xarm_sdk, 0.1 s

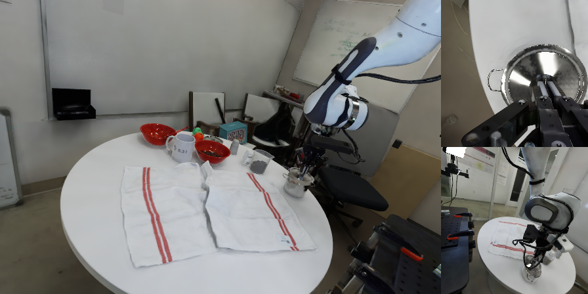R 481 -324 111, -1 -1 -100, 75 66 -1, 2. Camera 256 511 473, 56 -72 -41, -69 -68 25
arm.set_servo_cartesian([481.0, -323.8, 111.2, -179.1, 0.3, 131.5])
arm.set_gripper_position(21)

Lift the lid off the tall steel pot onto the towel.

arm.set_servo_cartesian([440.3, -297.2, 126.1, -179.6, -0.3, 140.9])
arm.set_gripper_position(0)
